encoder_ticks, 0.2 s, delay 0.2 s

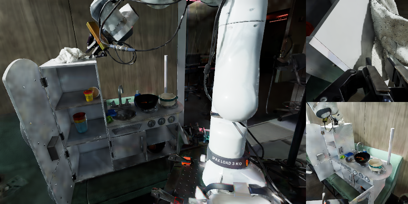R joints 5 -1 -14 -113 52 165 31, 718 -133 424, 85 7 -52, 52 4 85, 30. Camera 17 516 418, 42 -85 -31, -90 -43 -4
2101,2040,1884,757,2638,3921,2396,30

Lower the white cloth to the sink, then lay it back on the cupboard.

2096,1992,1883,713,2618,3915,2402,32
